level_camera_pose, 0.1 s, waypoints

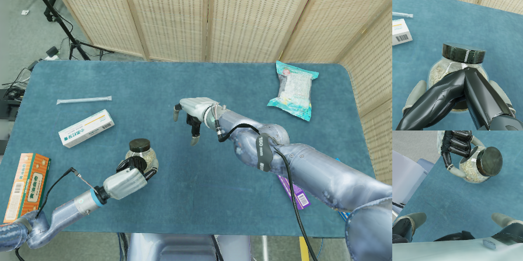R -34 616 228, -40 79 -46, -52 22 83, 88, tips -11 80 128, -25 156 134, -25 77 86, -40 78 73, -56 70 69. L -179 715 160, 11 70 70, 98 -17 3, 94, tips 11 69 133, 25 152 141, 32 71 98, 44 75 81, 57 70 67. Camera 850, 0 94 35, 100 0 0
R492654307460579454448522583088t500500500i500500500m500500500r500500500l500500500 L455679290511570570598483503094t500500500i500500500m500500500r500500500l500500500

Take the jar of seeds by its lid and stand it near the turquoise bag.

R492654307460579454448522583094t500501499i500499500 L478674295526546585597484479051t500501500i500499500
